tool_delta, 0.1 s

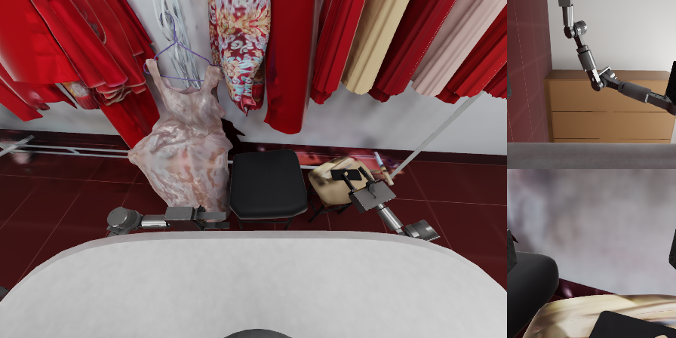R 472 698 445, -37 -4 93, 93 0 37, 94. L -106 608 188, 100 0 1, 0 -100 0, 94. Base. Camera 826, 0 83 56, 100 0 0

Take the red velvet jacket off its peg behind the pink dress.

R500500500500500500500 L500500500500500500500 B505502512
